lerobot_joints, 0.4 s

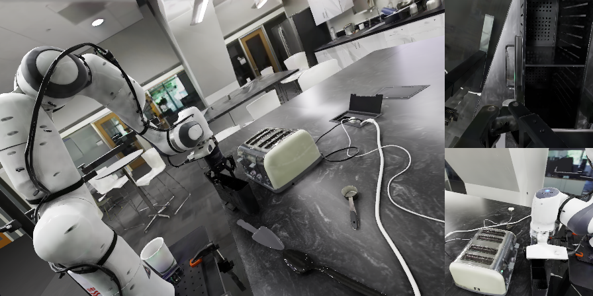R joints 19 13 18 -140 -9 150 118, 380 291 110, -3 -2 -100, 97 25 -4, 60. Camera 326 -534 512, 12 95 -30, 84 -26 -48
{"j1.pos": 18.5, "j2.pos": 12.7, "j3.pos": 17.9, "j4.pos": -139.8, "j5.pos": -8.5, "j6.pos": 149.7, "j7.pos": 117.7, "grip.pos": 69}

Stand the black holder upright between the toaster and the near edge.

{"j1.pos": 19.8, "j2.pos": 14.4, "j3.pos": 16.7, "j4.pos": -138.8, "j5.pos": -10.9, "j6.pos": 152.1, "j7.pos": 120.4, "grip.pos": 23}
